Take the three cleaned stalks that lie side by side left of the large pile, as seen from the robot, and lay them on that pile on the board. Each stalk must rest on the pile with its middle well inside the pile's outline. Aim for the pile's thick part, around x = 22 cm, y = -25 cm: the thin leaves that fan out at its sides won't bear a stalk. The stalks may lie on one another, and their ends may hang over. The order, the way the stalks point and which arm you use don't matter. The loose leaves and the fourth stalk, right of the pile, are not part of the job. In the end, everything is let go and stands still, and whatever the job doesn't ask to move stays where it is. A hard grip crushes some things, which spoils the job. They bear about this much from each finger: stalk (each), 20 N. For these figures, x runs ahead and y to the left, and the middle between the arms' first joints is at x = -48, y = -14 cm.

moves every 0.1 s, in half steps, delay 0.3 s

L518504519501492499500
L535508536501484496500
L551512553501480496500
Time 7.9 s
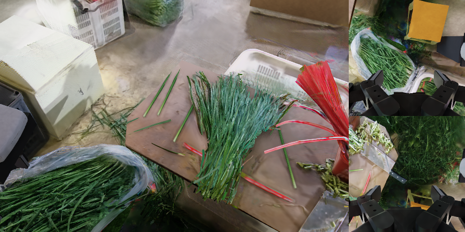C550 R576617284503600502488502401085e562534166 L428617305500600500485500401085e411533188

L553514555501480496500
L553510555503480494500
L534506531501488496500
L532506533503486497500
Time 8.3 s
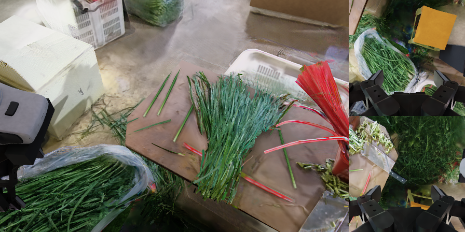C550 R576617284503600502488502401085e562534166 L435619313502600501497501400085e413530195

L540508542503480497500
L554514556501480496500
L535514538500488497500
L530508536501486496500
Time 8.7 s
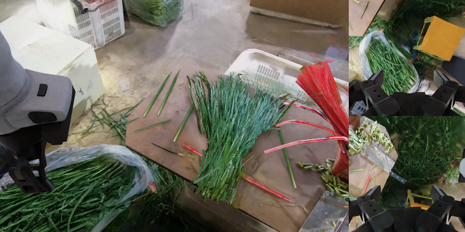C550 R576617284503600502488502401085e562534166 L442620320505600504509503400085e415527204

L537506537504480496500
L554514553503480494500
L538514538500488497500
L531510537500486497500
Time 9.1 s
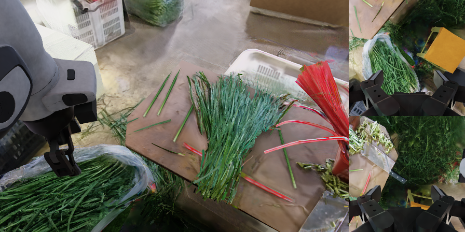C550 R576617284503600502488502401085e562534166 L450623329507600506521504402085e417525214

L535506541503480497500
L554516553504480496500
L534516537500488497500
L528512534501488499500
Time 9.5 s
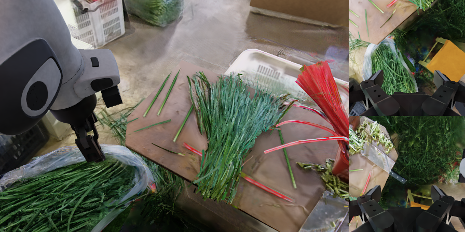C550 R576617284503600502488502401085e562534166 L458625337509599508533504406085e420525223

L535508541503482497500
L554518556504478496500
L535518538500486497500
L530512536501488499500
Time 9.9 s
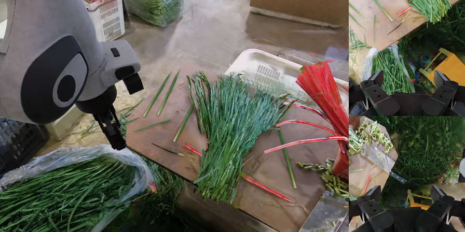C550 R576617284503600502488502401085e562534166 L466627345511599511544505410085e422526232

L538508538501482496500
L554520553503478494500
L534520537501488496500
L530514536503488497500
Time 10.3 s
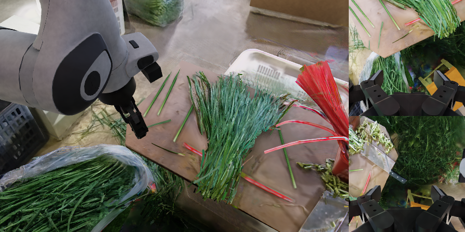C550 R576617284503600502488502401085e562534166 L474630353512598513555505417085e424528241

L535510538503482497500
L554522553503478497500
L537522537501486499500
L530516536503486497500
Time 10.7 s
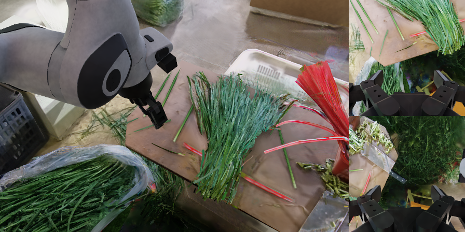C550 R576617284503600502488502401085e562534166 L481633361514598516565504424085e426531250

L533512538503482497500
L551526553503480497500
L537524537501488499500
L528518537503486497500
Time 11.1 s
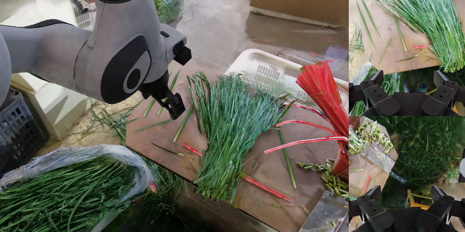C550 R576617284503600502488502401085e562534166 L489637369514597520574503433085e429535259

L530516539501480496500
L547528546503480497500
L537528534501488499500
L522516529503490497500
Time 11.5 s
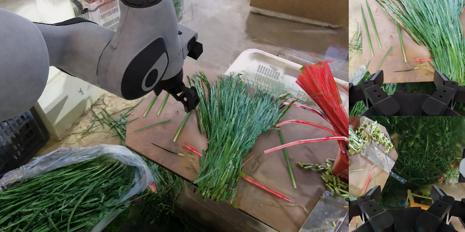C550 R576617284503600502488502401085e562534166 L496641377514596523582502443085e433540267

L515510525503488497500
L522518523501490499500
L525522518501492499500
L515510516501494499500
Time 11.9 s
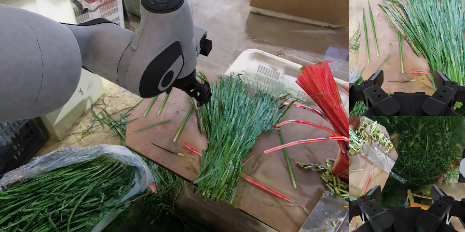C550 R576617284503600502488502401085e562534166 L503645383514596525587500451085e437546273

L508506515501494499500
L510508512
L512510511500496500500
L510510510500496500500
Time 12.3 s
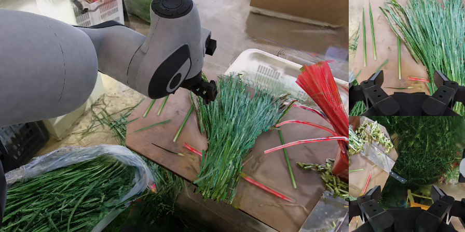C550 R576617284503600502488502401085e562534166 L506648387514595527590499456085e440550276

L509510511501494501500
L507506507
L504502504
hold
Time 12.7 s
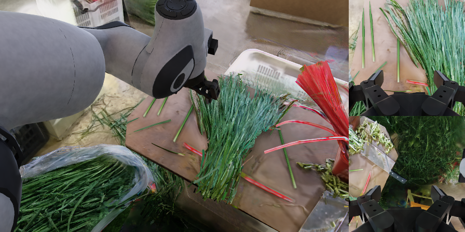C550 R576617284503600502488502401085e562534166 L508650389514595527591499459085e441552277

hold
hold
hold
L498520511500502500460
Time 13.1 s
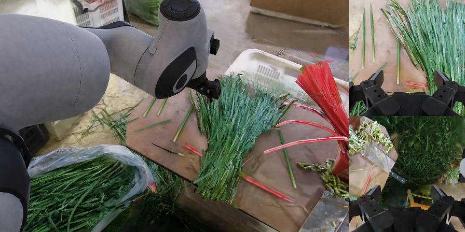C550 R576617284503600502488502401085e562534166 L509650389513595528592499460085e442553278

L494538524500502500460
L490560537500500500460
L490564540501500499460
L494548530501500499462
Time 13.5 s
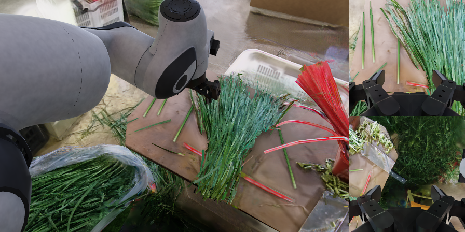C550 R576617284503600502488502401085e562534166 L509651389513595528592499460081e442553278

L495548526501500499472
L495550523500500500481
L497552524499502499491
L498530517
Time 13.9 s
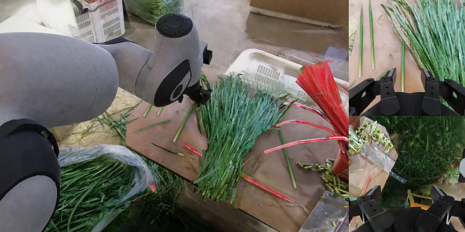C550 R576617284503600502488502401085e562534166 L506664396513595528592499460038e444562285

L498518511
L500518506
L500530506
L500526508
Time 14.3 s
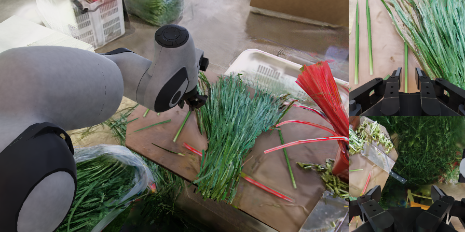C550 R576617284503600502488502401085e562534166 L505673400513595527591499460024e445569289

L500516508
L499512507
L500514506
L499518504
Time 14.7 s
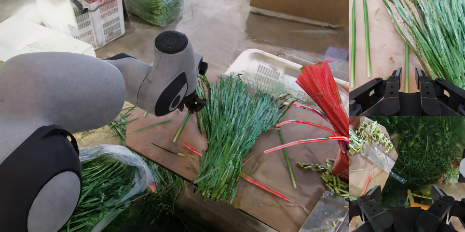C550 R576617284503600502488502401085e562534166 L505677401513595527591499460024e445572290

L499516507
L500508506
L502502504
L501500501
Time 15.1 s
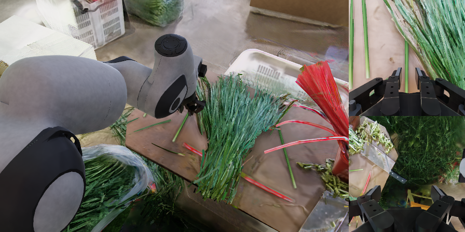C550 R576617284503600502488502401085e562534166 L505680401513595527591499459024e445574291

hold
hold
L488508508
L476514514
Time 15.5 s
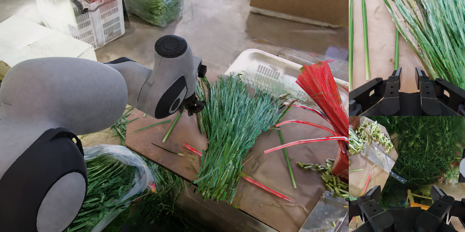C550 R576617284503600502488502401085e562534166 L505681402513595527591499459024e445575291

L472520518
L481520515
L493514510
L497514506
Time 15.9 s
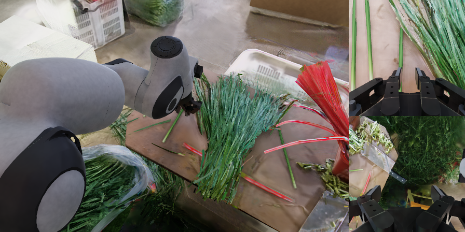C550 R576617284503600502488502401085e562534166 L502683404513595527591499460024e445576292

L496514504
L497516503
L500514503
L500512503
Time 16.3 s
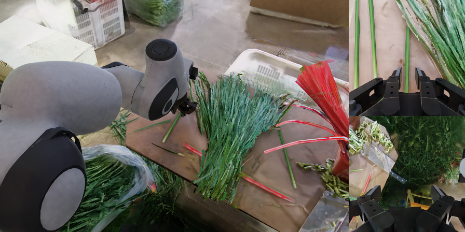C550 R576617284503600502488502401085e562534166 L499686405513595527591499459024e444578294

L501508501
L501508501
L501504501
L501504501
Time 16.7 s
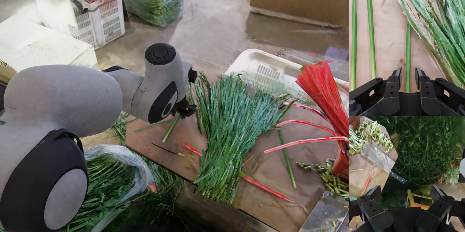C550 R576617284503600502488502401085e562534166 L499689405513595527591499459024e444580294

hold
hold
hold
hold
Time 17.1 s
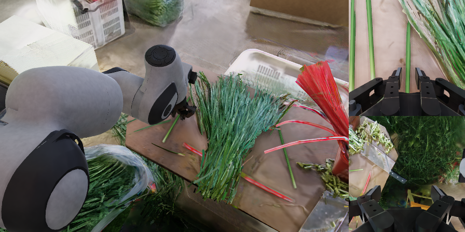C550 R576617284503600502488502401085e562534166 L499690405513595527591499459024e444580294

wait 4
L500500500501500501485
L500500500501500501485
L500500500500500500489
hold
L497494500
L499488499
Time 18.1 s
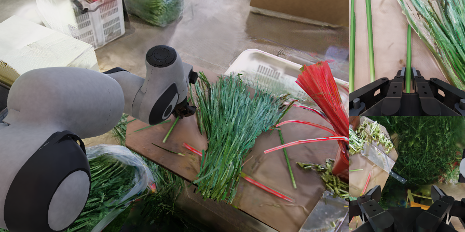C550 R576617284503600502488502401085e562534166 L499690405513595528591499459010e444581294

L496472480
L494460465
L504438452499498501500
L518424454499494501500
